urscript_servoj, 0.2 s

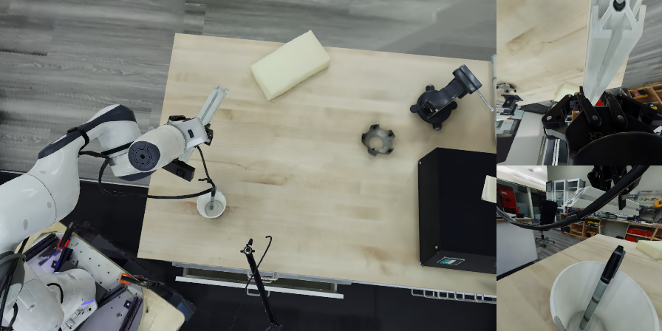R joints -10 1 5 -133 38 168 -47, 633 -71 199, 58 9 -81, -13 99 1, 39. Camera 352 -442 1355, 22 15 -96, 57 -82 0
servoj([-0.1719, 0.0206, 0.0867, -2.3260, 0.6562, 2.9247, -0.8121])
rq_move(143)

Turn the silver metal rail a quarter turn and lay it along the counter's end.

servoj([-0.1336, -0.0675, 0.1000, -2.4345, 0.8059, 2.9230, -0.9951])
rq_move(254)
